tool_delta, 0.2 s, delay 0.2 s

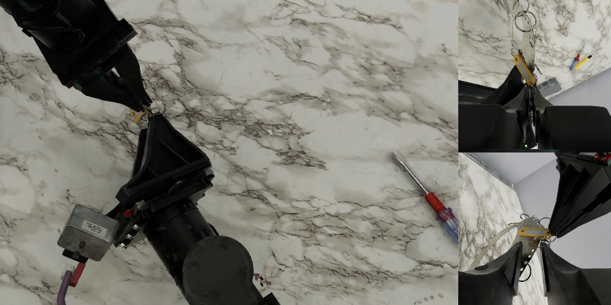R -82 588 264, -56 -8 83, 42 -89 20, 24. L -93 548 293, 34 94 3, 79 -30 54, 2. Camera 755, 0 92 38, 100 0 0

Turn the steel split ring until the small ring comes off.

R502506501498500499505 L499498502501499499498
